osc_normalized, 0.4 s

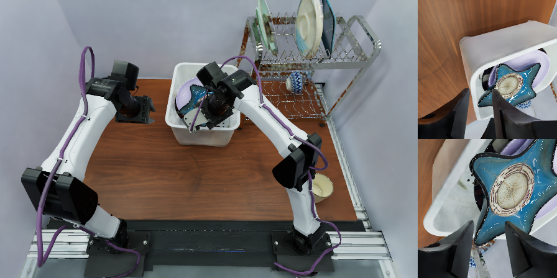R 407 -14 218, 30 24 -92, 70 60 38, 41. L 365 210 243, 43 -1 -90, 90 -5 43, 30. Camera -114 27 875, 52 -2 -85, 0 -100 2

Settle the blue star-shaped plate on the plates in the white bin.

[0.037, 0.023, -0.035, 0.017, -0.008, 0.001, 0.09, 0.000, 0.000, 0.000, 0.000, 0.000, 0.000, 0.32]
